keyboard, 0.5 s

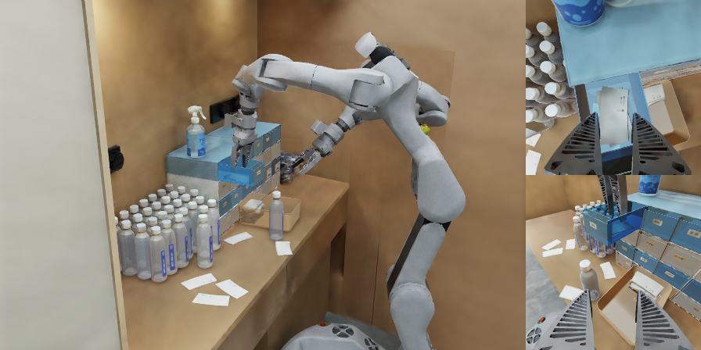R 148 729 2078, -71 65 -27, -35 0 94, 77. L -95 690 1994, -16 97 16, 61 -3 79, 58. Camera 991, 0 34 94, 100 0 0

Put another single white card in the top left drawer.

R> x1 L> d1 r54 x1
